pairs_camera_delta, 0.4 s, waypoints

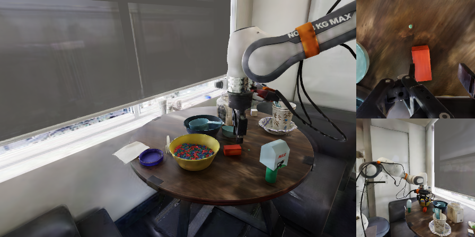R 211 65 648, 7 92 37, -14 38 -91, 62. Camera 405, -8 -92 -38

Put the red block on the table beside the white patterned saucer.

position x=-12 y=+3 z=+21 rotation rx=+0.0 ry=-7.0 rz=-3.4 grip=+1
